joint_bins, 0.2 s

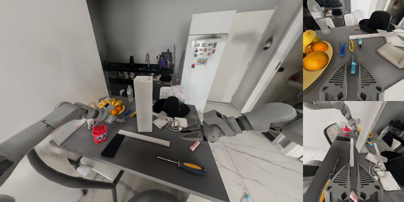R joints -84 -61 43 -143 34 -39 60, 382 -152 138, 36 69 -63, 93 -29 22, 26. L joints 30 62 15 -101 -42 51 -32, 641 280 27, 59 -44 -68, -60 -80 -1, 44. Base. Camera 38 26 524, 89 0 -46, 0 -100 0

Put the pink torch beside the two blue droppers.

128 128 128 128 128 128 128 58 130 132 122 124 124 132 128 99 128 128 128
